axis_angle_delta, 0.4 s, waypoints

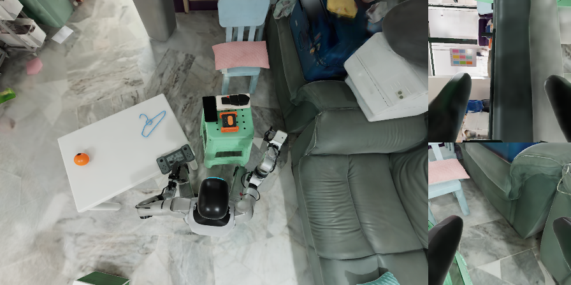R 411 -301 659, 89 -36 -28, -37 -93 1, 78. L 228 226 455, 99 -11 -1, -1 -1 -100, 65. Camera 1 0 1549, 34 3 -94, 11 -99 1

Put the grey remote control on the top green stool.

right position: 0.0 0.0 0.0; rotation: -0.23 0.14 -0.96 0.3
left position: 0.1 0.0 0.0; rotation: -0.56 -0.27 0.79 0.4; gripper: 6.2
